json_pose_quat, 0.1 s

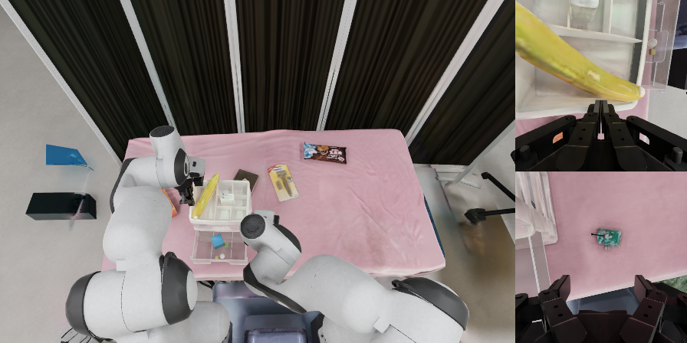R 267 12 158, 16 -13 -98, -18 -98 10, 72. L 409 285 245, -19 -6 -98, -98 -1 19, 2. Camera -99 26 1244, 53 1 -85, -1 -100 -2
{"right": {"position": [0.267, 0.012, 0.158], "rotation": [0.057, 0.991, -0.087, 0.088], "gripper": 0.072}, "left": {"position": [0.409, 0.285, 0.245], "rotation": [0.089, 0.709, -0.698, -0.044], "gripper": 0.002}}

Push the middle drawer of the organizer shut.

{"right": {"position": [0.238, 0.051, 0.155], "rotation": [0.037, 0.996, -0.048, 0.062], "gripper": 0.085}, "left": {"position": [0.404, 0.284, 0.239], "rotation": [0.099, 0.707, -0.698, -0.050], "gripper": 0.000}}
